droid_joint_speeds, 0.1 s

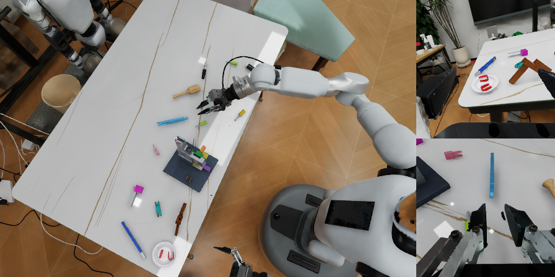R joints -22 38 -5 85 47 -37 -26, 678 -205 62, 65 54 -54, 64 -77 0, 27. L joints 106 -81 -48 -142 -7 8 0, 399 313 139, 100 9 -3, 8 -97 -24, 102. Camera 450 205 1100, 13 -28 -95, -91 -41 0

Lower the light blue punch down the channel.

[0.19, -0.02, -0.41, -0.07, 0.24, 0.17, 0.29, 0.71, 0.00, 0.00, 0.00, 0.00, 0.00, 0.00, 0.00, 0.00]
